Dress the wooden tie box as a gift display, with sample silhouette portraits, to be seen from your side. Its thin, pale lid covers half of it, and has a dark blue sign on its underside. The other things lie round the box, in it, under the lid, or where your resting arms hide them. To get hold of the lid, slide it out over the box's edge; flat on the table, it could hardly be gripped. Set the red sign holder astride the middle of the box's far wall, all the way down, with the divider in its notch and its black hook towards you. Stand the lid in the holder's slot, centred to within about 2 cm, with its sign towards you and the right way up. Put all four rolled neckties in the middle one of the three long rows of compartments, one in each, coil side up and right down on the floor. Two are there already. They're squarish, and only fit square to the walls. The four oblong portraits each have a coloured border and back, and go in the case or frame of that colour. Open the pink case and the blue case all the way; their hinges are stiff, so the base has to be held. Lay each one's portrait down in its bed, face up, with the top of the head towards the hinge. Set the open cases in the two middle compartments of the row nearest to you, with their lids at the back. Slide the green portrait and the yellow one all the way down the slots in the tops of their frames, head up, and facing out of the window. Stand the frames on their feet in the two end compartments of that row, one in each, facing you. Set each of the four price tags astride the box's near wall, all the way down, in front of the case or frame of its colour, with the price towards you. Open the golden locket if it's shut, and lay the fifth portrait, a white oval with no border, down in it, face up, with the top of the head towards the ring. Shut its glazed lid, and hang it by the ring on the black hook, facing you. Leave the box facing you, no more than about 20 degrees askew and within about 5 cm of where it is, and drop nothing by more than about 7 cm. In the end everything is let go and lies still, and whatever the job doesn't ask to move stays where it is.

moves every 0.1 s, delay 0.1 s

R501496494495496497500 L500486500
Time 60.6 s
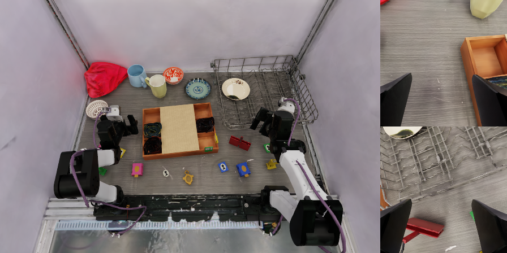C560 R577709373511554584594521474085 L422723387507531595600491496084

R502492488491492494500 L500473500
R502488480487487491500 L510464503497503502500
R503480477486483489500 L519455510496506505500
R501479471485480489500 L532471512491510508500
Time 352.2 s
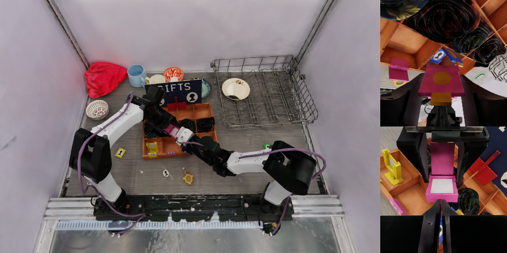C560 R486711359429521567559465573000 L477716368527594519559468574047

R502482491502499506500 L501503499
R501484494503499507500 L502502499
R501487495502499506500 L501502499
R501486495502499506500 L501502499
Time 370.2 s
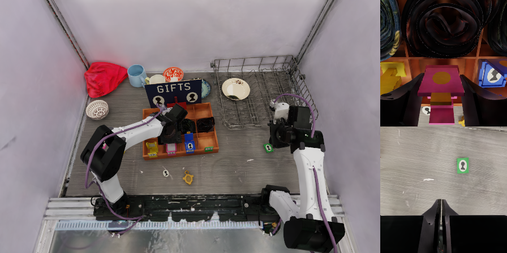C560 R577699347492582556598498517000 L473735363496594535599500510047

L500517502
L500517502
L500516501
L499514501
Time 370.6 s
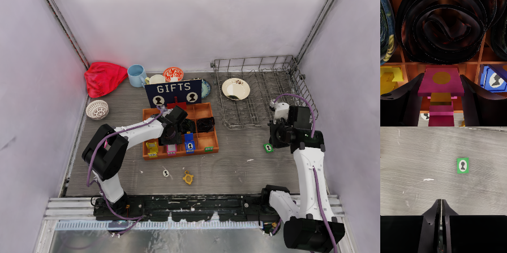C560 R577699347492582556598498517000 L474737363496593536599500510047

L499511501
L499509501
L499509500
L498509500
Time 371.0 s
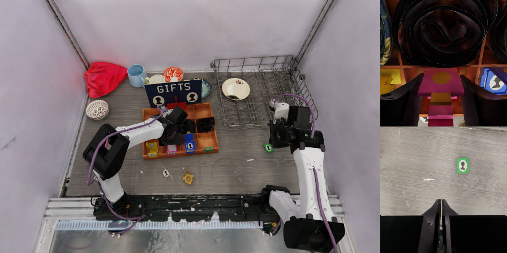C560 R577699347492582556598498517000 L474738363497593536599500510047

L498509500
L498508500
L499504500
hold
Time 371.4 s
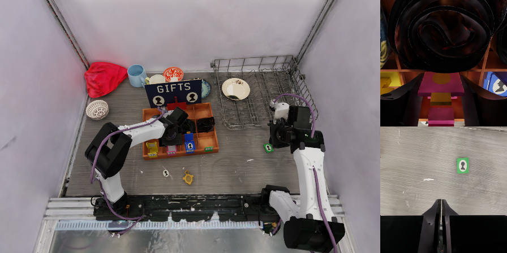C560 R577699347492582556598498517000 L474740363495594534599501510047

hold
hold
L500500500500500500514
L500500500500500500505
hold
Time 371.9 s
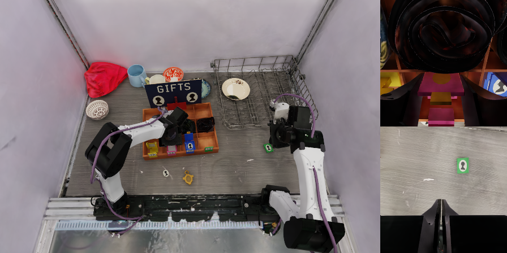C560 R577699347492582556598498517000 L473741363495594534599501511051

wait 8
L501494501
L501488501
L501477501
L502466501
